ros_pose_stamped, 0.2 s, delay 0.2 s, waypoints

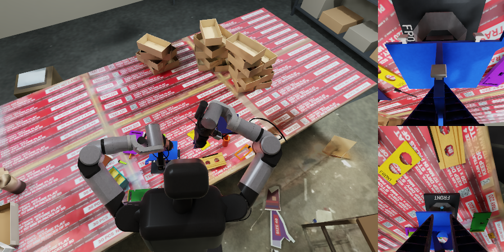R 352 -76 194, 1 21 -98, -100 4 0, 30. L 387 97 128, 30 -2 -96, 5 100 -1, 8. Camera -200 -37 1220, 55 -1 -83, -6 -100 -3
right_pose: {position: {x: 0.3518, y: -0.0763, z: 0.1941}, orientation: {x: -0.689, y: 0.717, z: 0.075, w: 0.076}}
right_gripper: {position: 0.0301}
left_pose: {position: {x: 0.3869, y: 0.0972, z: 0.1276}, orientation: {x: 0.022, y: 0.988, z: -0.006, w: 0.149}}
left_gripper: {position: 0.0079}

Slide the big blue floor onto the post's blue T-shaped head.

right_pose: {position: {x: 0.3522, y: -0.0763, z: 0.1940}, orientation: {x: -0.689, y: 0.717, z: 0.077, w: 0.080}}
right_gripper: {position: 0.0296}
left_pose: {position: {x: 0.3777, y: 0.0983, z: 0.1276}, orientation: {x: 0.022, y: 0.989, z: -0.005, w: 0.149}}
left_gripper: {position: 0.0000}
